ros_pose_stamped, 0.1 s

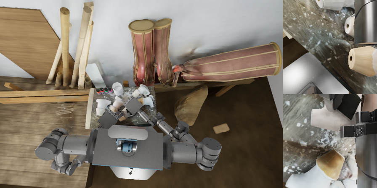R 368 51 95, 4 -12 -99, -100 -7 -3, 26, tips -108 -52 142, -128 -94 128, -85 -93 136, -51 -80 43, -35 -101 41. L 219 199 83, -6 5 -100, 100 6 -6, 141, tips -106 17 159, -186 168 122, -164 193 122, -47 84 40, -28 103 41. Camera -24 -45 1450, 38 1 -92, 7 -100 2
right_pose: {position: {x: 0.3685, y: 0.0511, z: 0.0948}, orientation: {x: 0.728, y: -0.683, z: 0.055, w: 0.029}}
right_gripper: {position: 0.0260}
right_thumb: {thumb_x: -0.1076, thumb_y: -0.0518, thumb_z: 0.1419}
right_index: {index_x: -0.1279, index_y: -0.0936, index_z: 0.1275}
right_middle: {middle_x: -0.0849, middle_y: -0.0932, middle_z: 0.1357}
right_ring: {ring_x: -0.0511, ring_y: -0.0799, ring_z: 0.0429}
right_little: {little_x: -0.0348, little_y: -0.1012, little_z: 0.0414}
left_pose: {position: {x: 0.2189, y: 0.1985, z: 0.0829}, orientation: {x: -0.684, y: -0.728, z: 0.004, w: 0.039}}
left_gripper: {position: 0.1415}
left_thumb: {thumb_x: -0.1064, thumb_y: 0.0169, thumb_z: 0.1587}
left_index: {index_x: -0.1857, index_y: 0.1683, index_z: 0.1219}
left_middle: {middle_x: -0.1644, middle_y: 0.1927, middle_z: 0.1217}
left_ring: {ring_x: -0.0468, ring_y: 0.0836, ring_z: 0.0399}
left_little: {little_x: -0.0282, little_y: 0.1033, little_z: 0.0414}

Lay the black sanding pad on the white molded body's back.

right_pose: {position: {x: 0.3686, y: 0.0510, z: 0.0997}, orientation: {x: 0.727, y: -0.682, z: 0.066, w: 0.032}}
right_gripper: {position: 0.0221}
right_index: {index_x: -0.1281, index_y: -0.0938, index_z: 0.1274}
right_middle: {middle_x: -0.0847, middle_y: -0.0929, middle_z: 0.1355}
right_ring: {ring_x: -0.0514, ring_y: -0.0800, ring_z: 0.0421}
left_pose: {position: {x: 0.2189, y: 0.1985, z: 0.0829}, orientation: {x: -0.684, y: -0.728, z: 0.004, w: 0.038}}
left_gripper: {position: 0.1394}
left_thumb: {thumb_x: -0.1061, thumb_y: 0.0170, thumb_z: 0.1587}
left_index: {index_x: -0.1856, index_y: 0.1683, index_z: 0.1226}
left_middle: {middle_x: -0.1646, middle_y: 0.1930, middle_z: 0.1217}
left_little: {little_x: -0.0284, little_y: 0.1034, little_z: 0.0407}
